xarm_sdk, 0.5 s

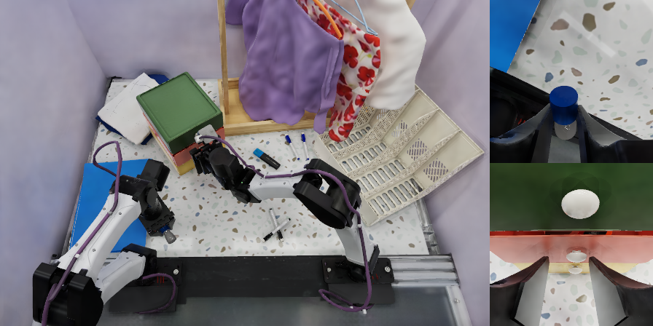R 352 159 118, 79 56 -23, 58 -82 0, 48. L 113 255 82, 8 7 -99, 61 -80 -1, 26. Camera -157 31 973, 48 -1 -88, -1 -100 1
right.set_servo_cartesian([351.9, 158.7, 118.4, -179.0, -76.9, 34.4])
right.set_gripper_position(468)
left.set_servo_cartesian([113.2, 255.2, 81.5, -179.6, -5.8, 37.2])
left.set_gripper_position(253)

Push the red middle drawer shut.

right.set_servo_cartesian([359.3, 156.2, 122.7, -183.6, -76.9, 38.8])
right.set_gripper_position(467)
left.set_servo_cartesian([113.2, 255.3, 81.5, -179.6, -5.9, 37.2])
left.set_gripper_position(1)
